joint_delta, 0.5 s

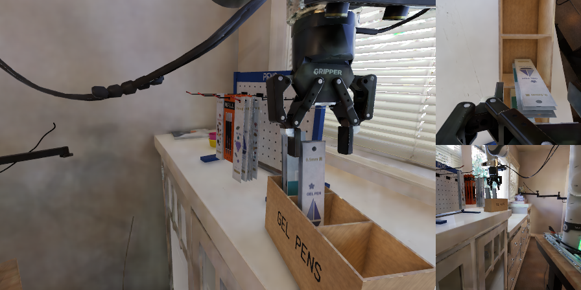R joints -30 2 -1 -106 -10 108 -84, 470 -334 178, -9 -14 -99, -83 56 0, 70. Camera 163 -463 272, 66 70 -27, 73 -68 0

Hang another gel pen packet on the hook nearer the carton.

R500501500500500501500457
